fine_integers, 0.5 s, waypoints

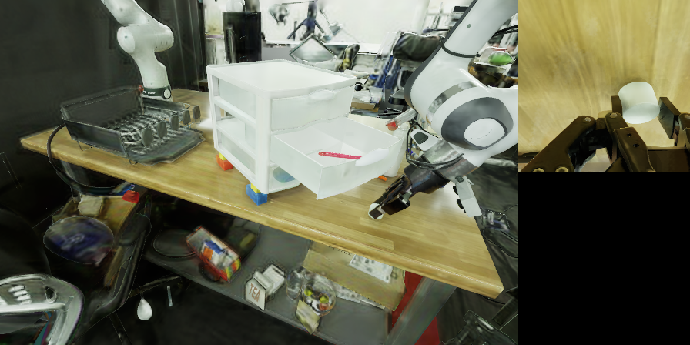R 472 39 26, 36 33 -87, -54 84 10, 35. Camera 177 527 438, 75 -39 -54, -45 -89 2
47184,3873,2599,-7149,25722,3203,3542

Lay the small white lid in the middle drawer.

44584,1897,9007,-6993,25691,3273,9
